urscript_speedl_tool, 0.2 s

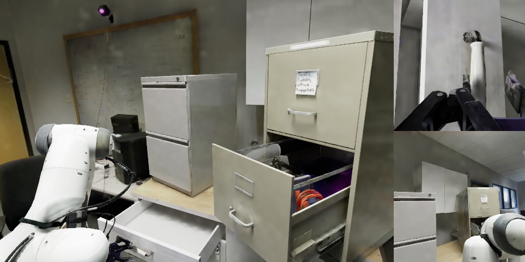R -315 761 863, 80 42 44, -24 88 -40, 41. Camera 674, -1 23 97, 100 4 0

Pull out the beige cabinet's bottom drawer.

speedl(in_tool([0.128, -0.113, -0.088, -0.25, 0.33, 0.31]), a=5)
rq_move(132)
